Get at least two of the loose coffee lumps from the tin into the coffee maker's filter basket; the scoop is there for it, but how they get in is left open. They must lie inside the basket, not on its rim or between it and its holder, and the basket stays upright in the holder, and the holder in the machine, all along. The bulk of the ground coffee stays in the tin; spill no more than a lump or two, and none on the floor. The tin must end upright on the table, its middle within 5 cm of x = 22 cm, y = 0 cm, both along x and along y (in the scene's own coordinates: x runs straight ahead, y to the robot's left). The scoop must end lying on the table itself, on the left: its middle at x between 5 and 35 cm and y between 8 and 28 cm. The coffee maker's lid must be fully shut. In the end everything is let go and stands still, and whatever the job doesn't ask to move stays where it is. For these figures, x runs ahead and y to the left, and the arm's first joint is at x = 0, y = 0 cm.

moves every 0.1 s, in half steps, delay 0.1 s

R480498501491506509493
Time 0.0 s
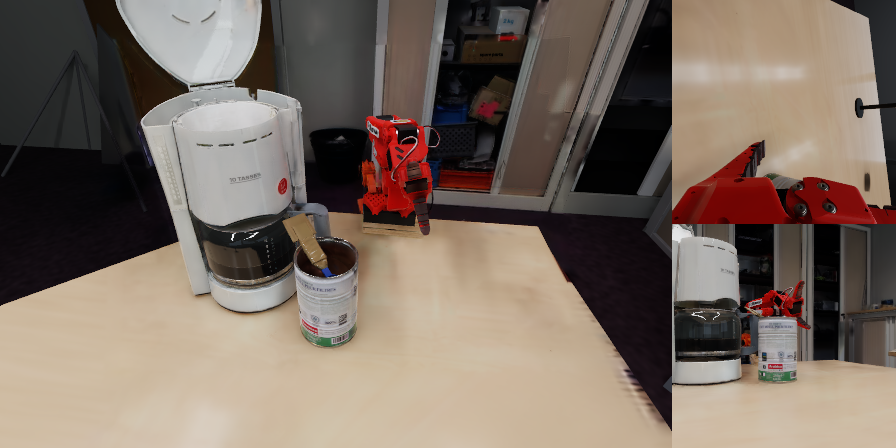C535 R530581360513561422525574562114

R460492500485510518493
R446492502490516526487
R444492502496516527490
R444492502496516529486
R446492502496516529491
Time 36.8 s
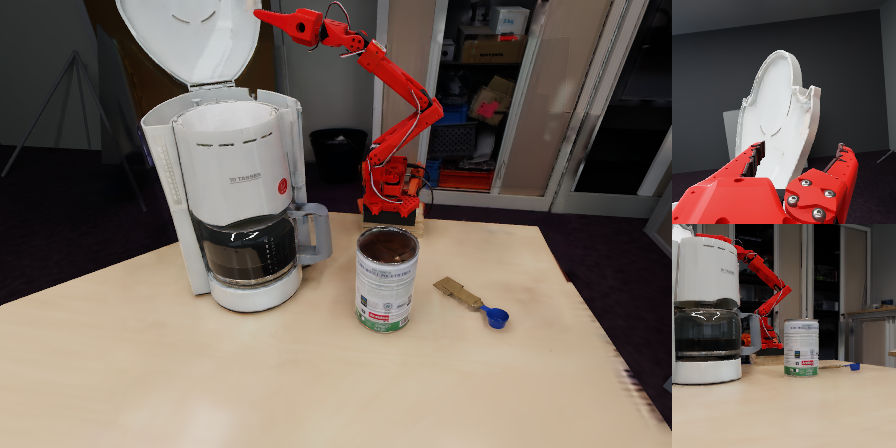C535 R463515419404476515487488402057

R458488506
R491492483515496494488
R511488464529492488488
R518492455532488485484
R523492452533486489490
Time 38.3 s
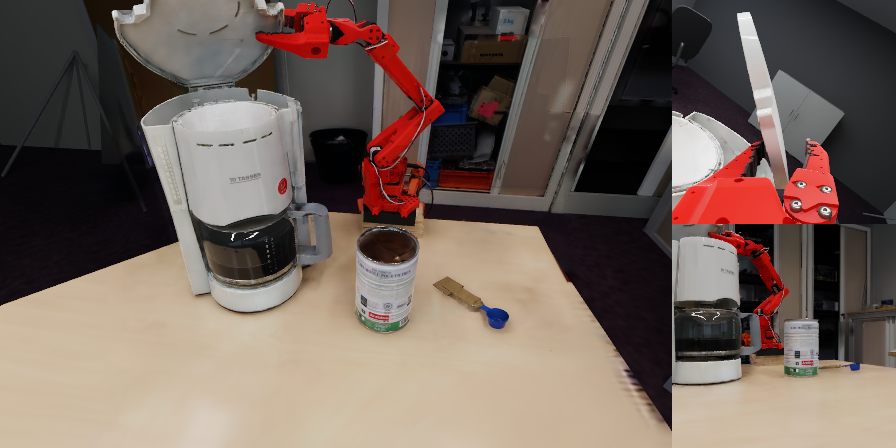C535 R470520396403498476518559421033

R516536471536484499500
R516536473537484503500
R519536479537486505500
R520536483535488505500
R525528492529490506500
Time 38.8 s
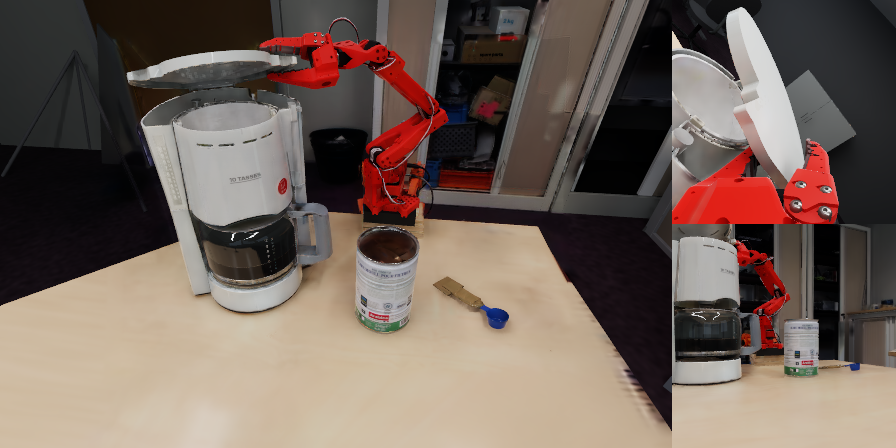C535 R473532390406511467528580447033

R532520499525492506500
R544508508515494506500
R548502511505496503500
R550478513499496508508
R548460511500496512508
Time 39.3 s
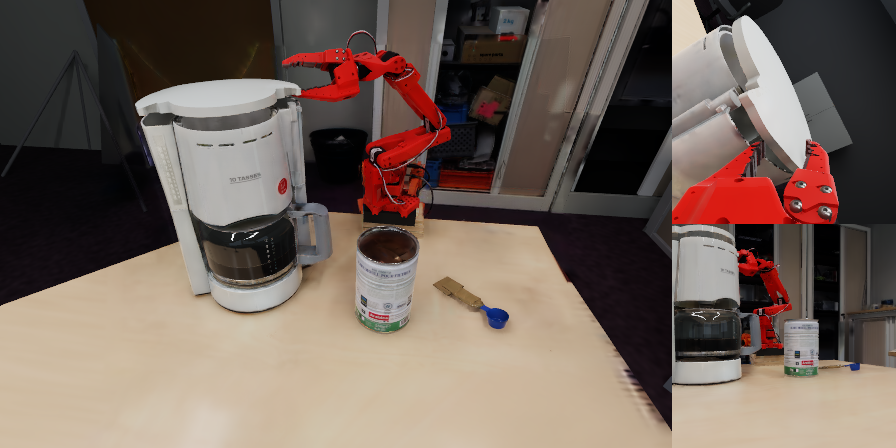C535 R482534393407511466526586456034

R538452509498496512516
R529452508497498510512
R516472502501496506507
R506492497
R501500496
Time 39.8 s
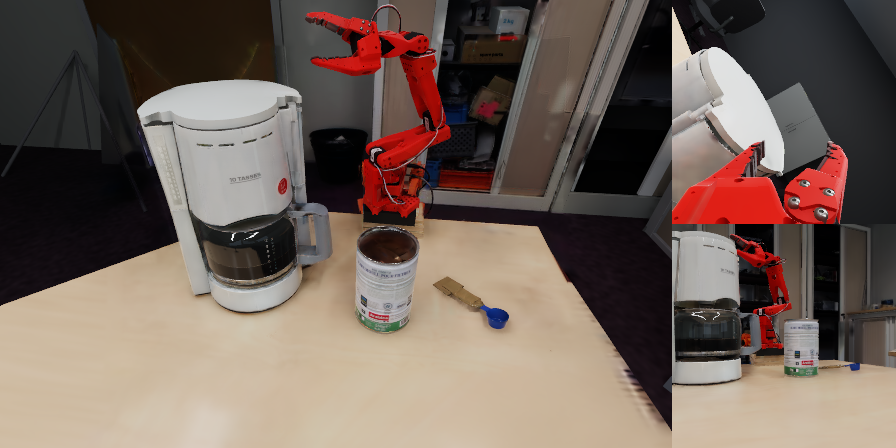C535 R488525395406503465520587454049

hold
hold
hold
hold
hold
hold
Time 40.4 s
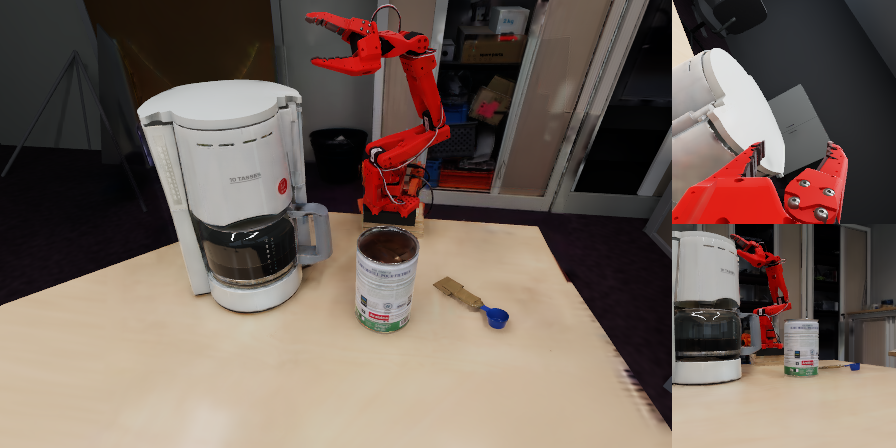C535 R488525394407503464520587455049

hold
hold
hold
hold
hold
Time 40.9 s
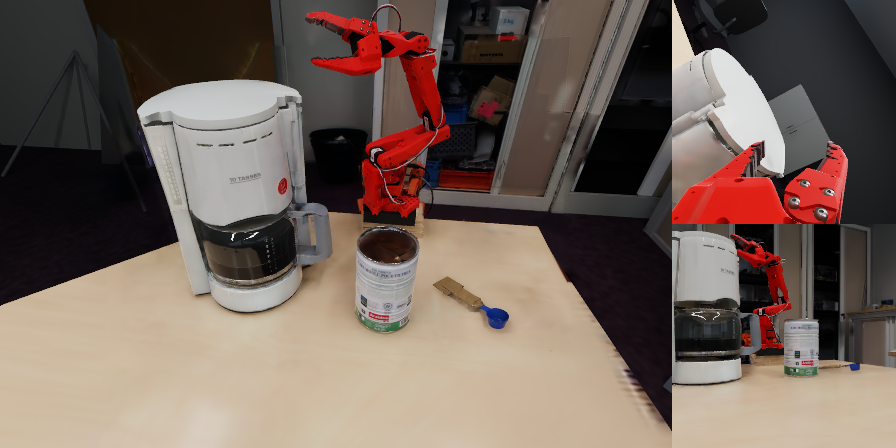C535 R488525394407503464520587456049

hold
hold
hold
hold
hold
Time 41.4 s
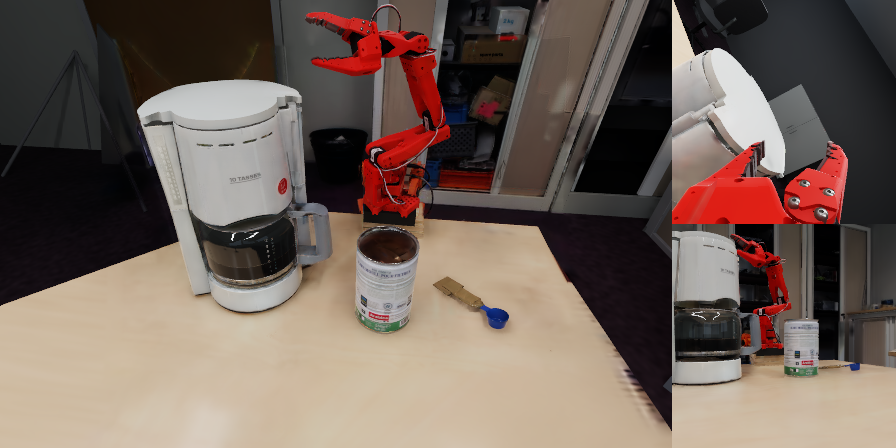C535 R488525394407503464520587456049

done
